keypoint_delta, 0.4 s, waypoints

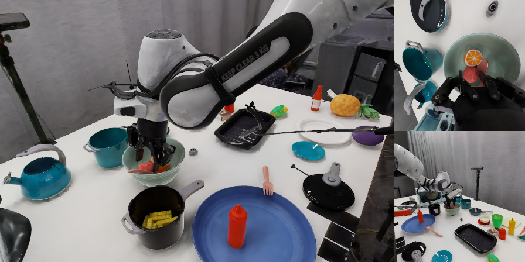R -142 423 513, -23 97 8, 82 23 -52, 55. Camera 487, -1 53 84, 100 3 0

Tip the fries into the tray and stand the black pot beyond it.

R497500503498501502513502497
